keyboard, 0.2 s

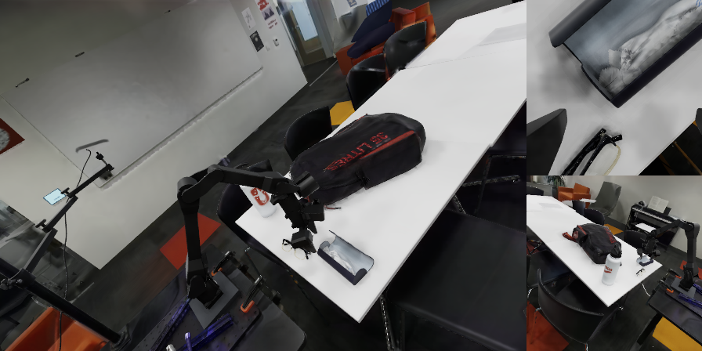R -147 611 595, 7 99 -16, -17 -14 -97, 86. Camera 690, -25 45 86, 88 48 0

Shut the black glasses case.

> d14 r6 s4 k2 e11 l4 x1
